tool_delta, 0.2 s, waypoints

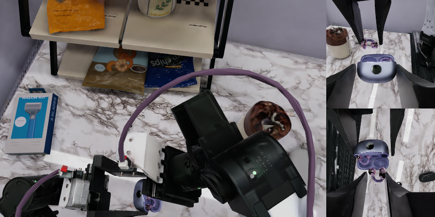R 1 516 62, -64 77 -5, 7 12 99, 28. L -41 548 48, 98 -17 -4, -5 -2 -100, 63. Camera 777, 0 92 39, 100 0 0

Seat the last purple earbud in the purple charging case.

R503501501500501500494 L499499500501500501459
